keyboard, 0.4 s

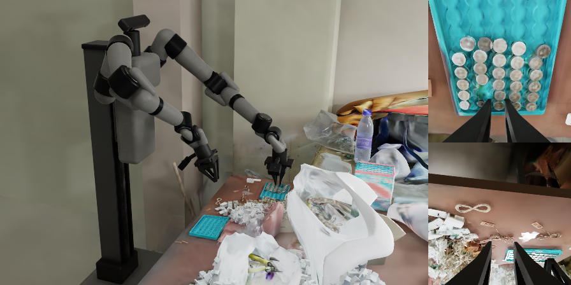R 5 744 1661, 41 91 -10, 25 0 97, 21. L 244 796 1735, 0 100 0, -95 0 31, 13. Camera 819, 0 34 94, 100 0 0

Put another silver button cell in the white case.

L> x8
